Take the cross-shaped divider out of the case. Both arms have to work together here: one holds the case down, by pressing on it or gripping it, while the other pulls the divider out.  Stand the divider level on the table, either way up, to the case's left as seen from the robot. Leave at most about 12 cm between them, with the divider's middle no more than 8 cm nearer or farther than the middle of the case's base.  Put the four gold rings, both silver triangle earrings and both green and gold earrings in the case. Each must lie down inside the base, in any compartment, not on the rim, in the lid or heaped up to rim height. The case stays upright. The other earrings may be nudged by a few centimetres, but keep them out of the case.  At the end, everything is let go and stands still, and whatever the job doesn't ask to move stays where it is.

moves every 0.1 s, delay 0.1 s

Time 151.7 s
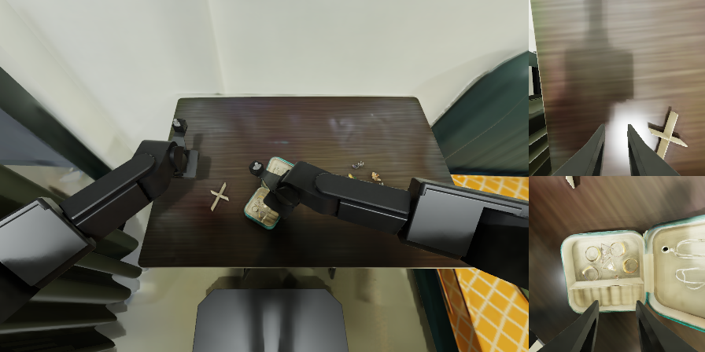C560 R515645313480597515560500580037e595579282 L452639338503593537600500492021e404578262

R523493499498506500500e519499487
R531492502497509499500
R539493502497511498500
R543494509496511497500
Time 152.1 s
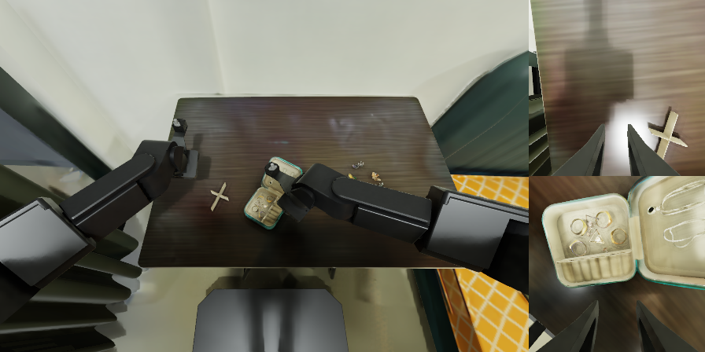C560 R525645312485598513568501574037e602579278 L452639338503593537600500492021e404578262

R537492516496511498500
R534490523497511498500
R536490527498511497500
R540490533498512496500
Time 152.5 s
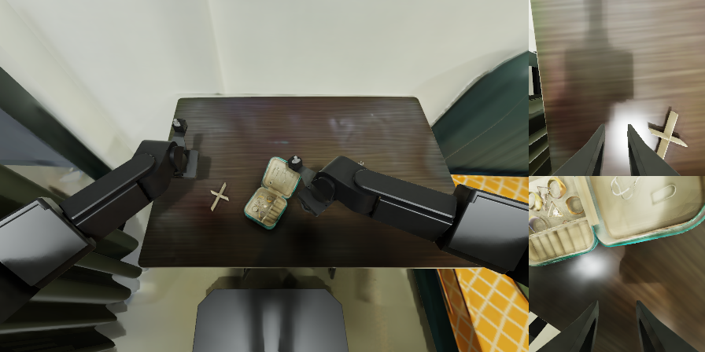C560 R536644314489599507576504565037e608576276 L452639338503593537600500492021e404578262

R540488535498513496500
R528489527501509498500
R526490525500508498500
R531490526498510497500
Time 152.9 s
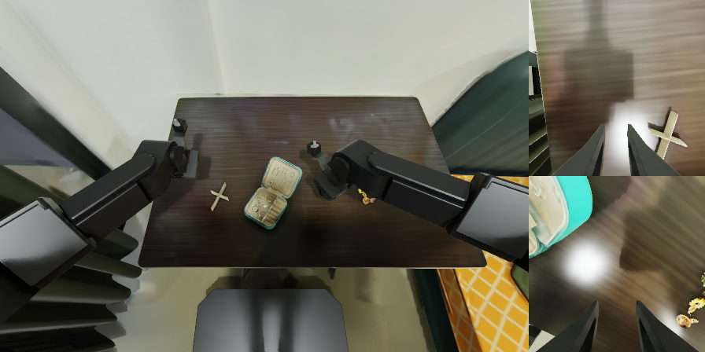C560 R546643321493600504582503557037e611572277 L452639338503593537600500492021e404578262

R539488535499512496500
R529488528500509498500e509480510
R530489525500509498500e509480510
R533489525499508496500
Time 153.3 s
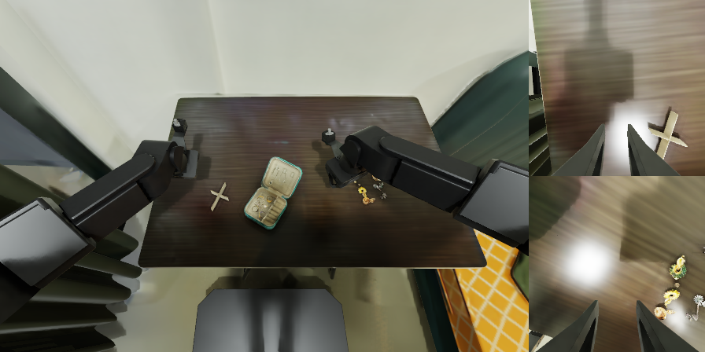C560 R555641329496600502588502547037e612568279 L452639338503593537600500492021e404578262

R539490528498510496500
R529491522499508498500
R527499521501505499500
R524505521
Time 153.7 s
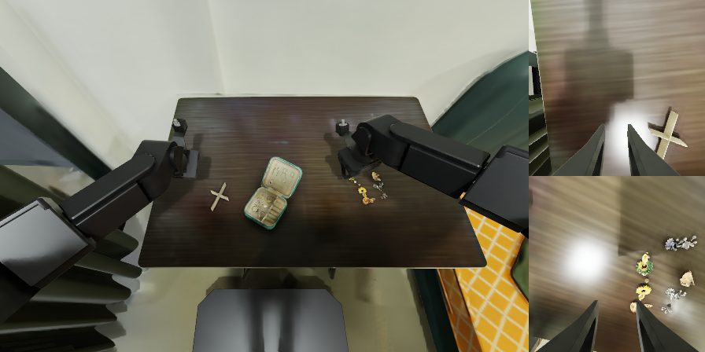C560 R564642335500600499591500542037e613565282 L452639338503593537600500492021e404578262

R526505521501504499500e501488509
R516506516501504500500e498491509
R509506511
R506509505
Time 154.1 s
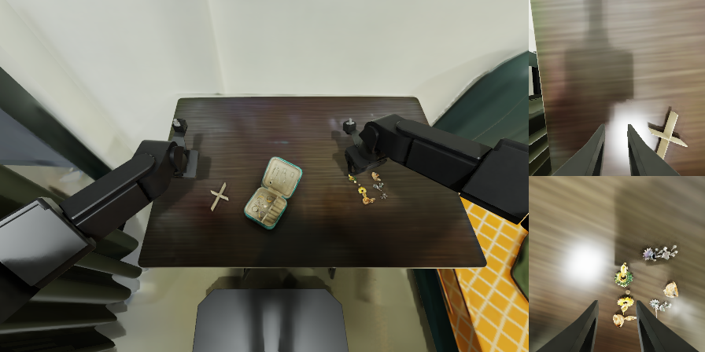C560 R571646339500600500592499539037e613564283 L452639338503593537600500492021e404578262

R501508504
R498506503
R500506502
R501507501
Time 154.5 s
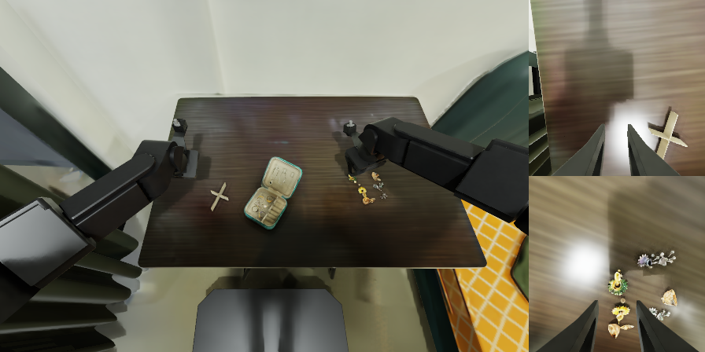C560 R571649341501600501592499539037e611564284 L452639338503593537600500492021e404578262

R501508500
R500508499
R500505498
R501502499
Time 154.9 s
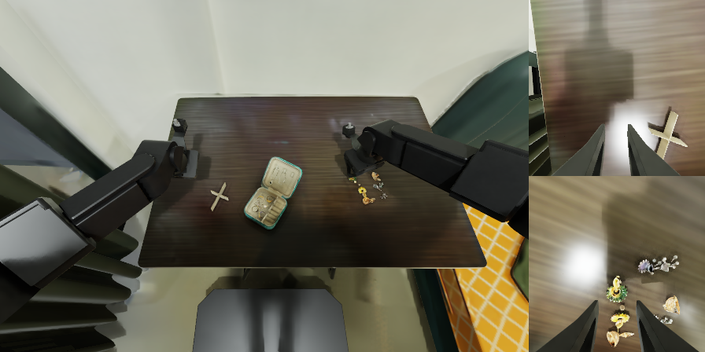C560 R571652341501600501592499539037e610565284 L452639338503593537600500492021e404578262

hold
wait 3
R499505499
R499510499
R499514498
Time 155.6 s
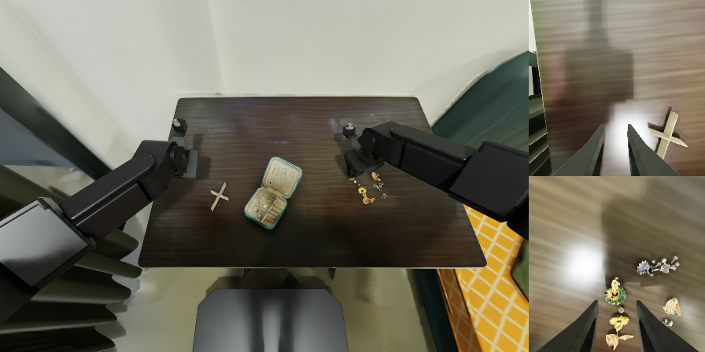C560 R571653341500600501592499538037e609566284 L452639338503593537600500492021e404578262

R500514497
R501510498
R502508499
R501504500
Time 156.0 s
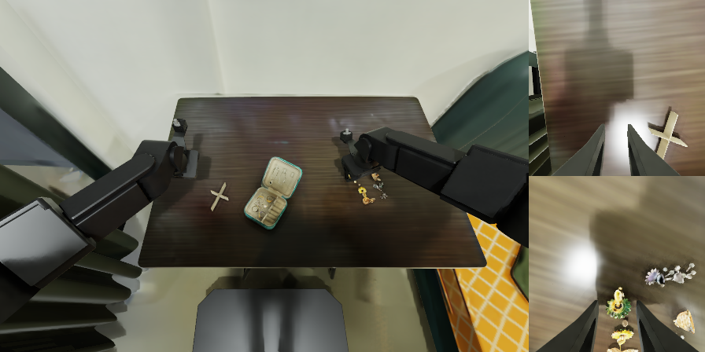C560 R571658341500600501592500538037e607567285 L452639338503593537600500492021e404578262

hold
hold
hold
R500500500499500500495
R500500500500500500495
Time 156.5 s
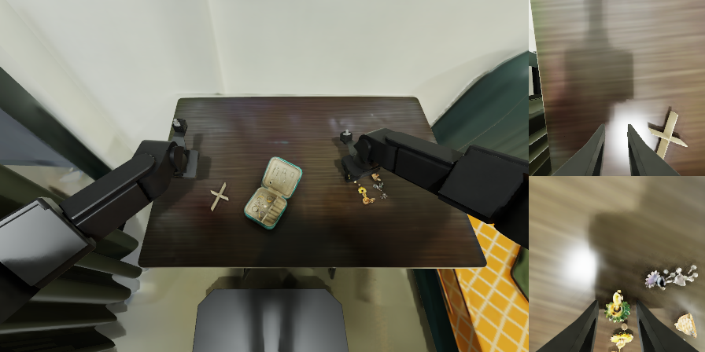C560 R571658341500600500592500538036e607568285 L452639338503593537600500492021e404578262

R500500500500500500492
R501499500500500500492
R501500500500500500492
R501499500500500500492
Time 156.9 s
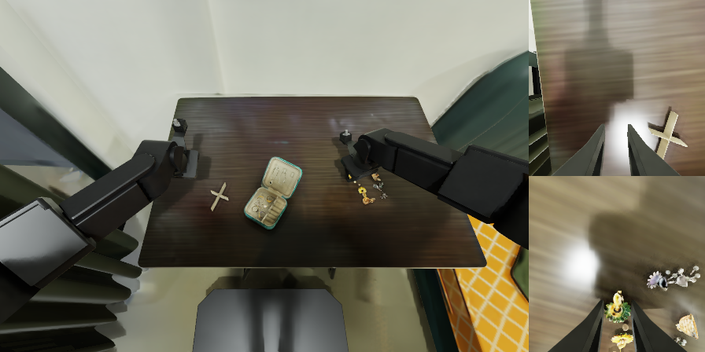C560 R571658341500600500592500538025e607568285 L452639338503593537600500492021e404578262

R501499500500500500492
R501500500500500500492
R501500500500500500495
R501499500500500500506
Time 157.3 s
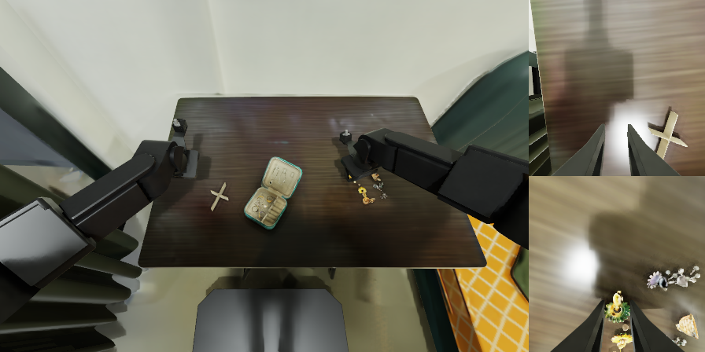C560 R571658341500600500592500538024e607568285 L452639338503593537600500492021e404578262

R501495500
R501492500
R498483500
R498475502
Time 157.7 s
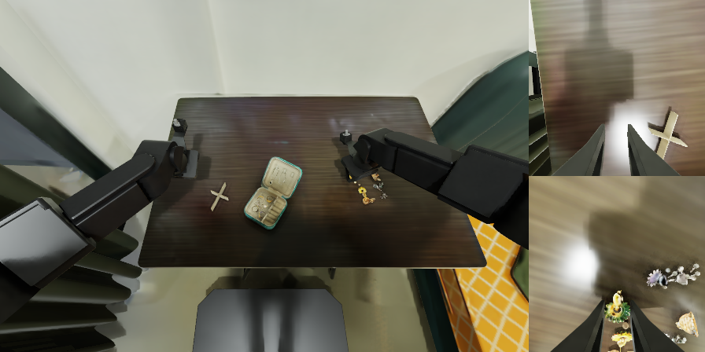C560 R571657340501600499593499538024e608567284 L452639338503593537600500492021e404578262

R499465504
R498460506
R496467511503499502500
R495478514504499502500
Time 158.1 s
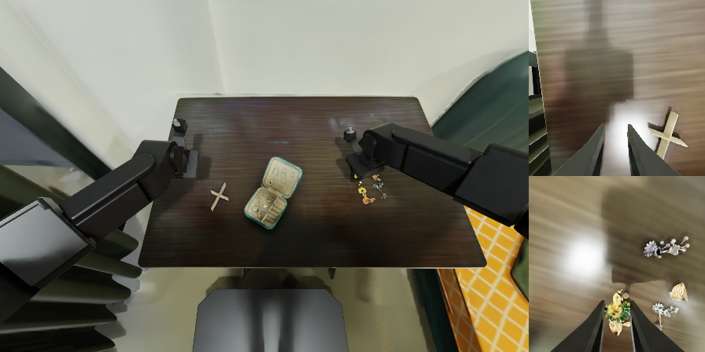C560 R572649338502600497592499538024e612565283 L452639338503593537600500492021e404578262

R495487510503500502500
R496489508
R496489508
R497489508
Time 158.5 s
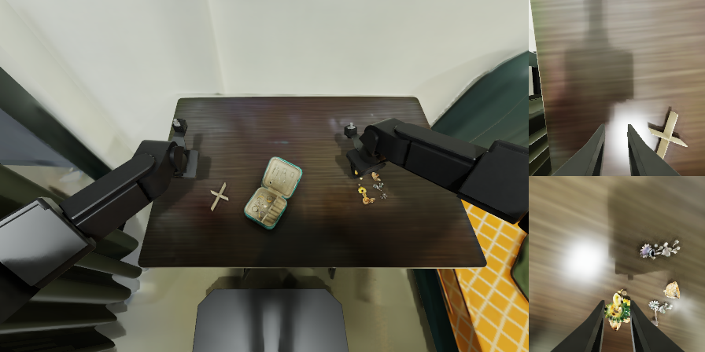C560 R571648338501600498592500538024e612564283 L452639338503593537600500492021e404578262

R498491507
R500493505
R501497502
R501498501
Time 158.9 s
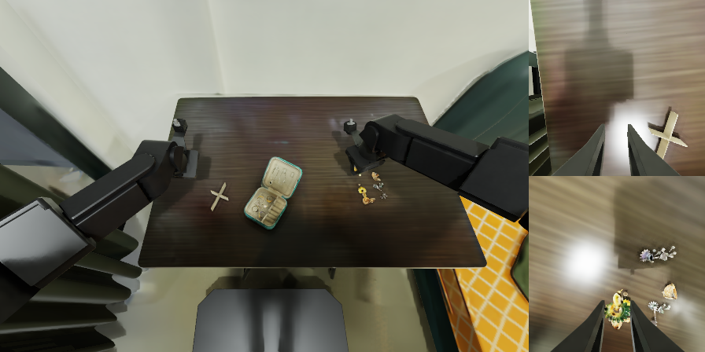C560 R571646340500600499592500539024e613563284 L452639338503593537600500492021e404578262

hold
hold
hold
hold
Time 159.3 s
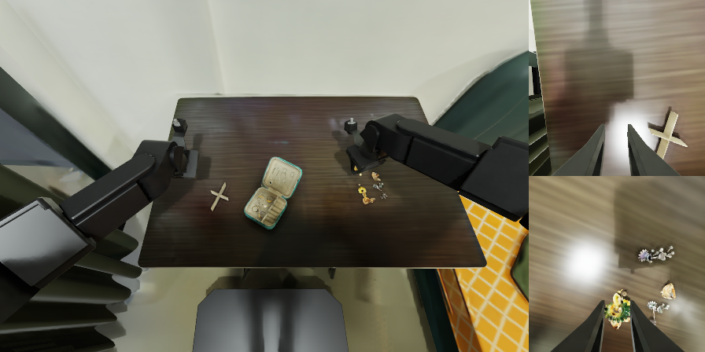C560 R571646340500600499592500538024e613563284 L452639338503593537600500492021e404578262

hold
R493499495500498499500
R485498490501496499500
R474498482501492499500
R469500475501490498500
R470504473500490498500
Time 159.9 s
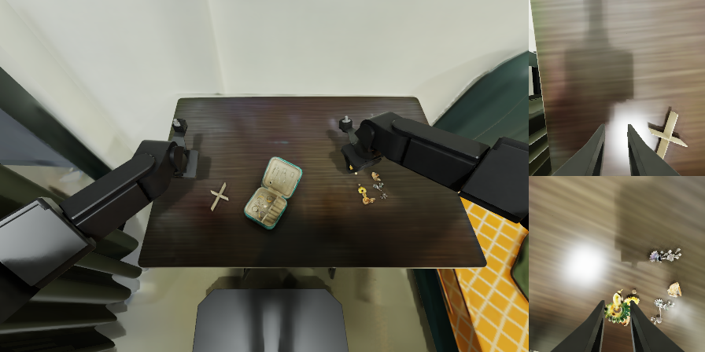C560 R564642338501600503590497543024e612563284 L452639338503593537600500492021e404578262

R468507470499490498500
R468507468499490498500
R460506467499488499500
R469506475499491500500
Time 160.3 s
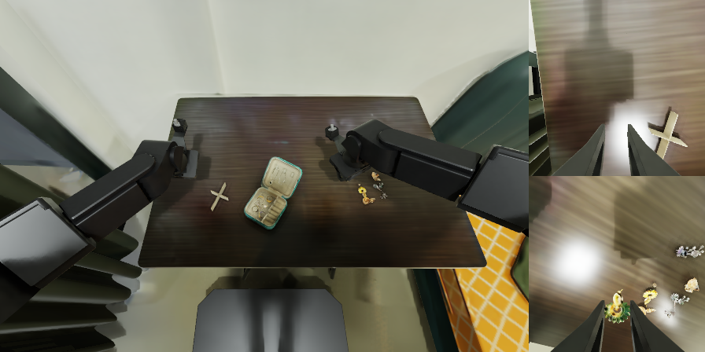C560 R555641330504600505585494552024e611565284 L452639338503593537600500492021e404578262

R470506475499492500500
R471505473499492498500e487504507
R462506466499489498500e482505510
R469504475499490499500
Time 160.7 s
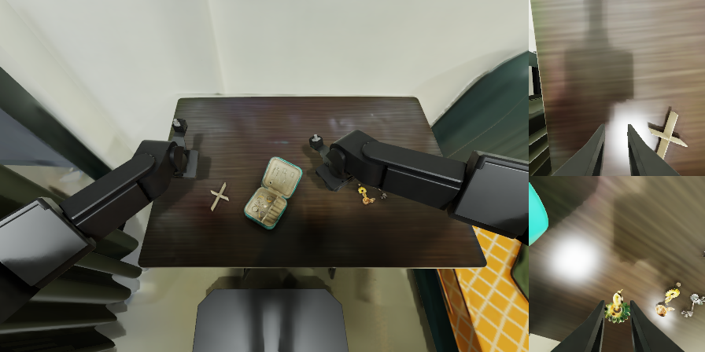C560 R546643321506600504581493558024e608567285 L452639338503593537600500492021e404578262

R470497485501491500500
R472496485502491498500
R464498477502489498500
R469499481501491500500e481499513
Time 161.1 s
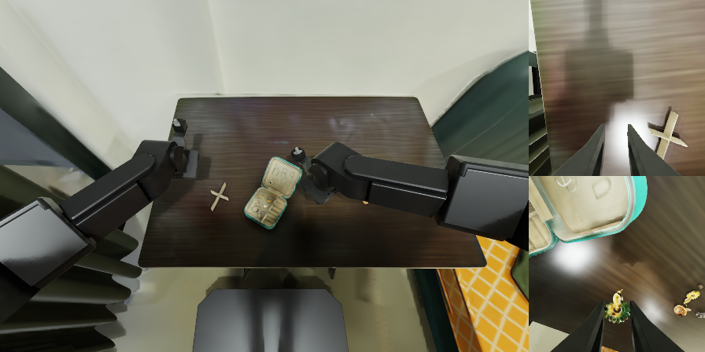C560 R537641316508599507575490566024e602568288 L452639338503593537600500492021e404578262

R469498486501491500500e478495517
R469496492501489498500
R461495491502487498500
R454495497503485498500
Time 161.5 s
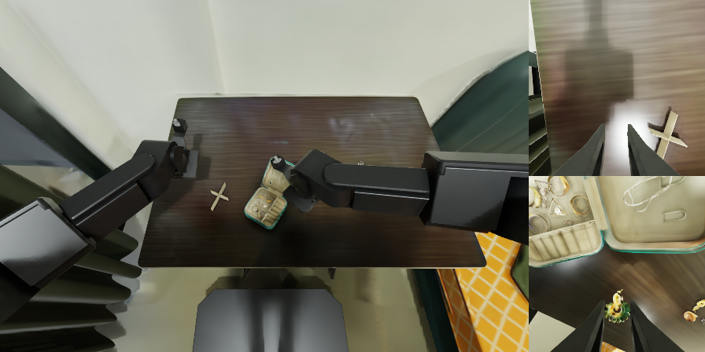C560 R525639312508599509566488574024e593566294 L452639338503593537600500492021e404578262

R459495506503485497500e459488525
R464495516504487496500e459481526
R469502518502492496500
R471510514501497498500
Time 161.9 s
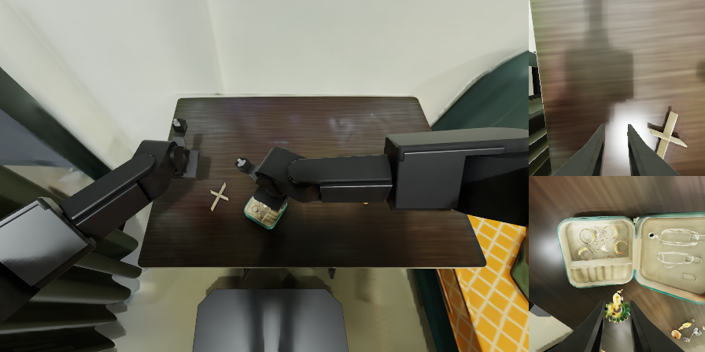C560 R511636315507599513553485584024e581563301 L452639338503593537600500492021e404578262

R477513511
R489517507e478498505
R498520503e485498503
R505519503500499496500
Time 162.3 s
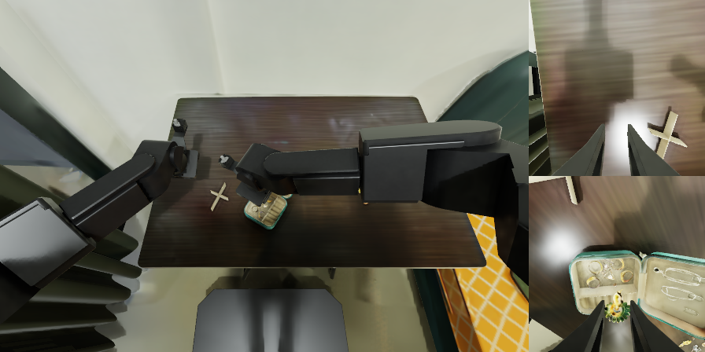C560 R503640319506599514551485585024e571563303 L452639338503593537600500492021e404578262

R503516502
R500513501
R499513497
R500514495
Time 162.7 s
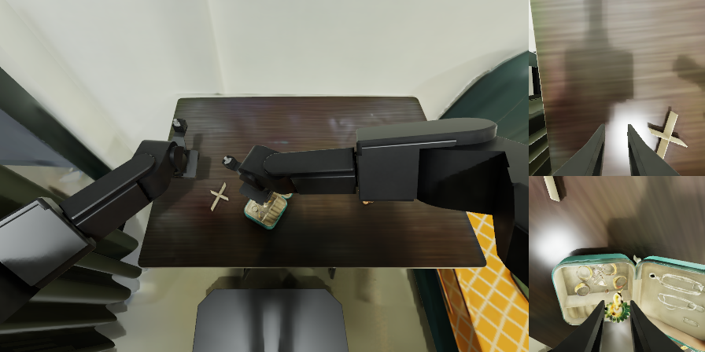C560 R504643322508599515551484584024e570563304 L452639338503593537600500492021e404578262

R499515494
R499516493
R498515491
R499512490
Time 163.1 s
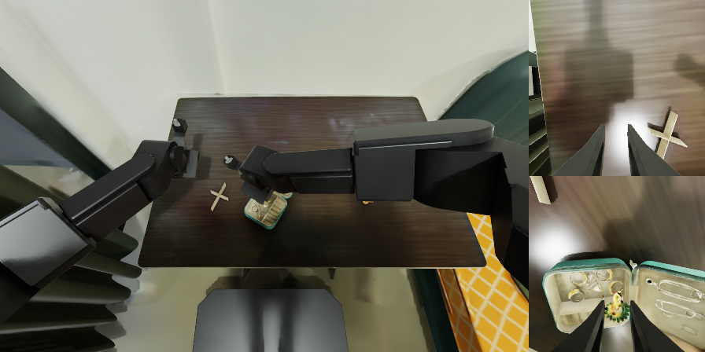C560 R505645323508599515551483584024e569563304 L452639338503593537600500492021e404578262

R498510490e493501500
R498509490e494501500
R498507493
R498504497
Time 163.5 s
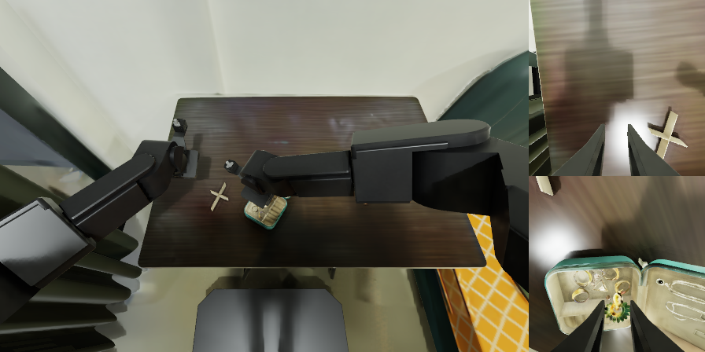C560 R504647321508599513551485584024e568563304 L452639338503593537600500492021e404578262

R498503498
R500503498
R501503498
R501502498
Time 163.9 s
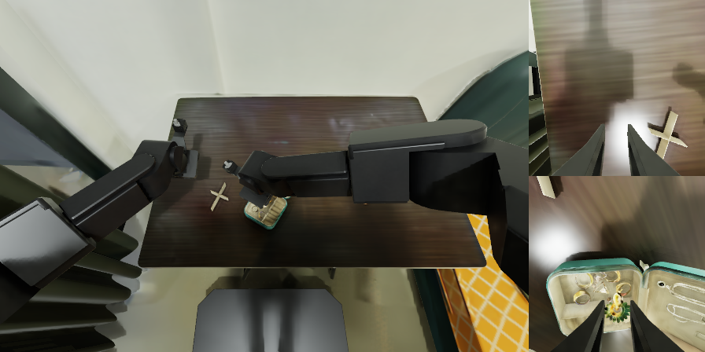C560 R504648321509599513551484585024e567563304 L452639338503593537600500492021e404578262

R500501498
R500501498
R500501498
hold
hold
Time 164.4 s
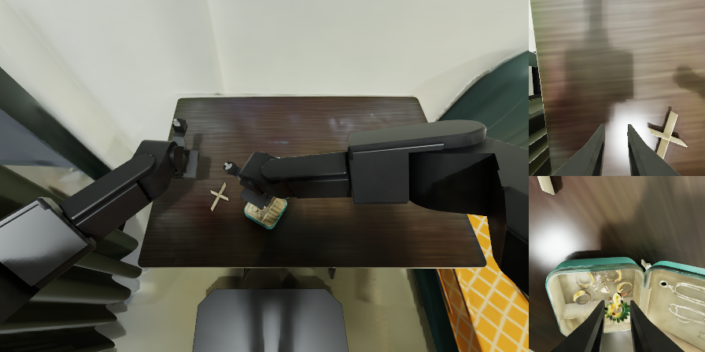C560 R504648320509599513551484585024e567564303 L452639338503593537600500492021e404578262

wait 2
R500504500
R500507501
R501507500
R502506501
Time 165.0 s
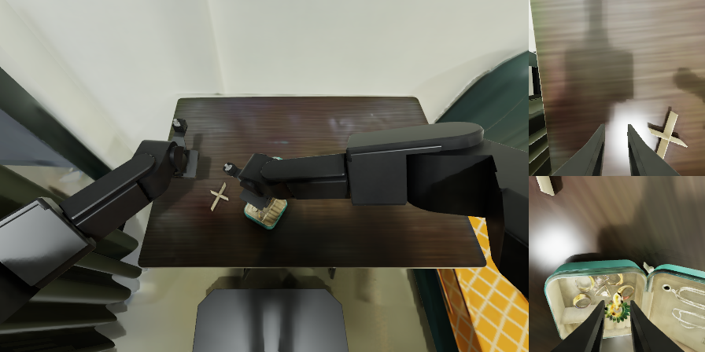C560 R504650320509599513551484585024e567565303 L452639338503593537600500492021e404578262

R501506502
R502507501
R501506501
R502506501
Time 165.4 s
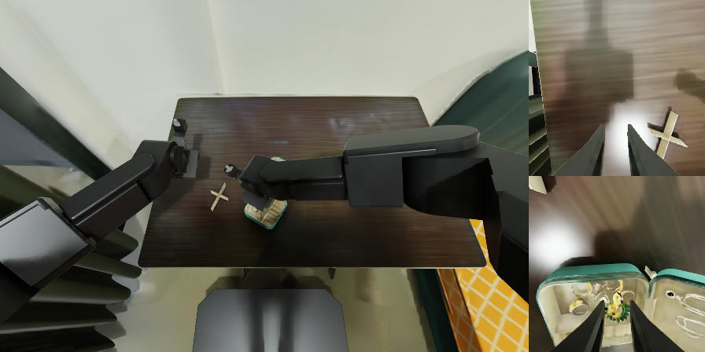C560 R504652321509599513551484585024e566565302 L452639338503593537600500492021e404578262

R501504501
R501502501
R501501500500500500514
R500500500500500500508
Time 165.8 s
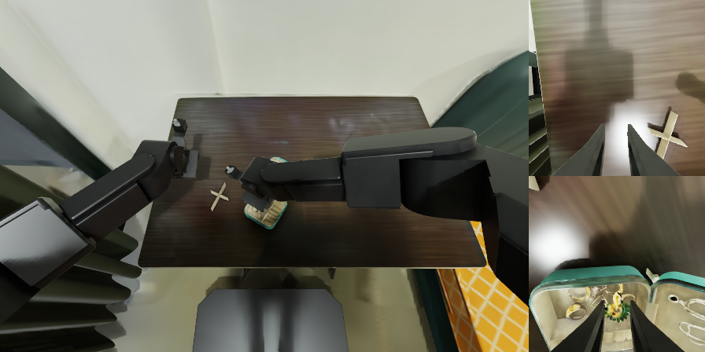C560 R504653321509599513551484585028e566566302 L452639338503593537600500492021e404578262

hold
hold
hold
hold
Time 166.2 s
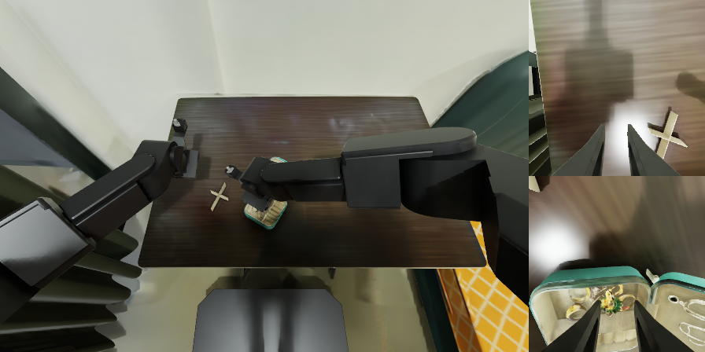C560 R504653321509599513551484585033e566566302 L452639338503593537600500492021e404578262

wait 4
R499489499501499502500
R499479498501498504500
R511471493500500504500
R528468493500504502500
R537475495501507502505
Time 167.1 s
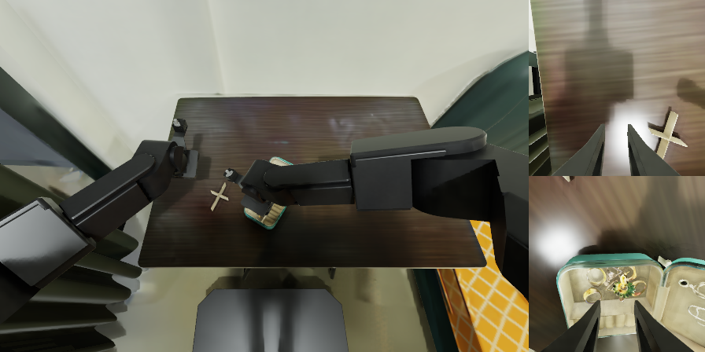C560 R508648316508599511552486584033e572565302 L452639337503593537600500493021e404578262

R533483494501507502506
R530489488499506502500
R531491489499506503500
R536494488499507502500
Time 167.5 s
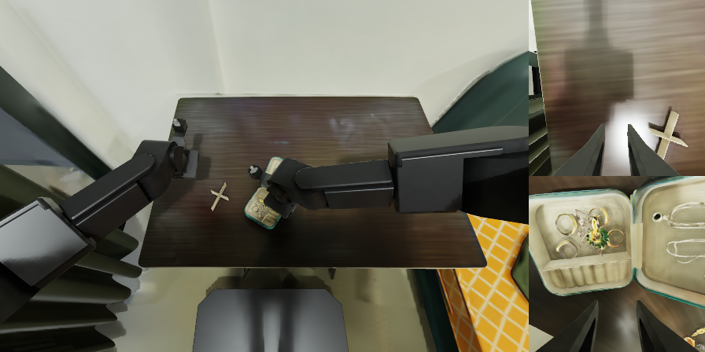C560 R522645312508599511560487579037e586563299 L452639338503593537600500492021e404578262

R537495489499508501500
R535493497499509503500
R534491504499511504500
R537490508498513503500
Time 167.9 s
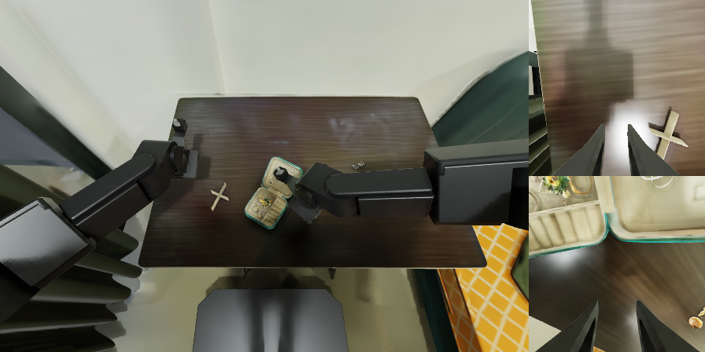C560 R536645311508599509569489572037e599562294 L452639338503593537600500492021e404578262

R536491512498512503500
R533491515498512503500
R534491519499513503500
R535491522499513503500e525492484
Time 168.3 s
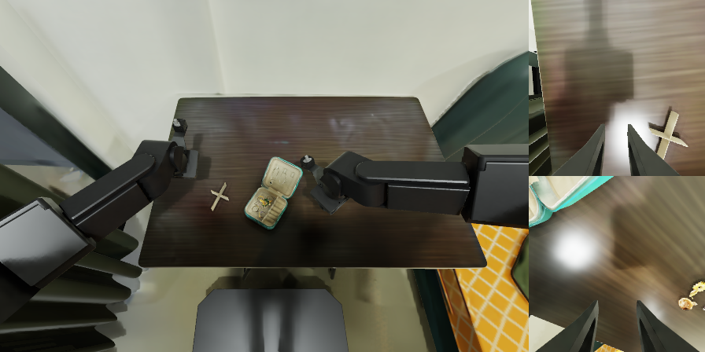C560 R548642315504600504579494561037e609558290 L452639338503593537600500492021e404578262

R540492523499514502500
R540493522499514502500
R540493522499513501500
R540492524499513501500
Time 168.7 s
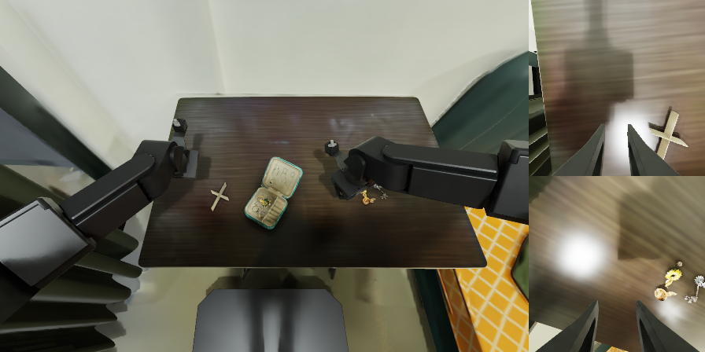C560 R560641321502600501587498549037e617556285 L452639338503593537600500492021e404578262

R540491526500513502500
R538499525501509501500
R534505523502505500500
R526507517501504499500
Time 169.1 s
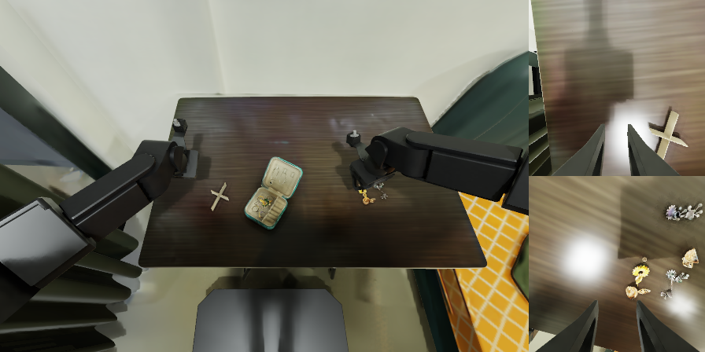C560 R571642327500600499591500542037e620554283 L452639338503593537600500492021e404578262

R516508512501504500500
R507509508
R504510504
R499509501
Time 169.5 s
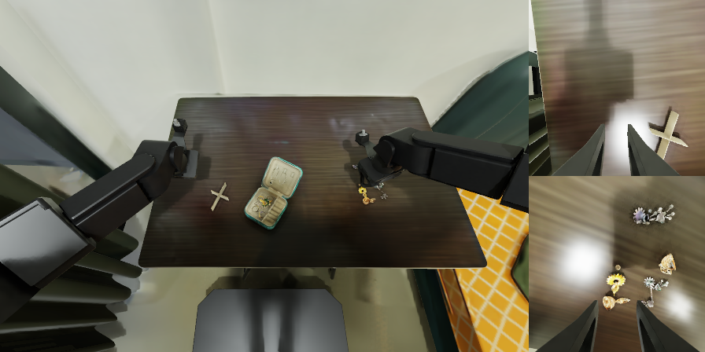C560 R578647330502600500592498539037e620555283 L452639338503593537600500492021e404578262

R498507502
R499505502e497507498
R500506501e497508497
R499505503
